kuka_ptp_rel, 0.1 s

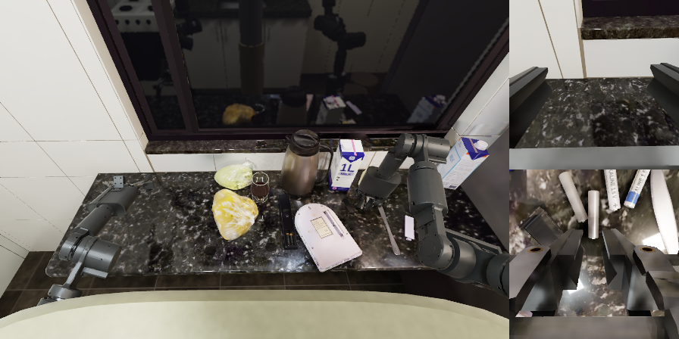R joints -54 90 110 -60 -13 87 8, 619 -403 34, 11 -6 -99, -42 -91 0, 17. L joints -80 -94 105 -109 30 37 -26, 651 403 161, 91 3 -40, 3 -100 0, 78. Torso joints 244. Base. Camera 118 -2 795, 67 0 -75, 0 -100 0

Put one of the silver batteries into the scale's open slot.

R: PTP_REL {A1 -0.03, A2 -0.07, A3 0.05, A4 0.36, A5 0.04, A6 -0.35, A7 0.00}
R: GRIP(17.7)
